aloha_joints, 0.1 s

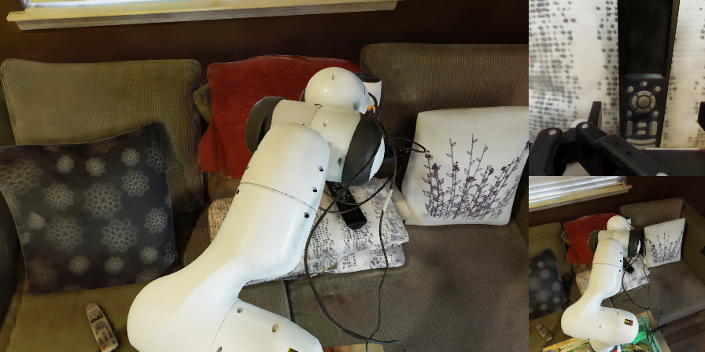R joints -28 65 -2 -73 -2 129 -36, 591 -342 237, -17 3 -98, -14 99 5, 87. Camera -208 -32 1260, 64 -6 -77, -9 -100 0
[-0.487, 1.132, -0.036, -1.277, -0.026, 2.254, -0.624, 1.00]

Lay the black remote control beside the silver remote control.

[-0.498, 1.151, -0.026, -1.279, -0.017, 2.283, -0.637, 1.00]
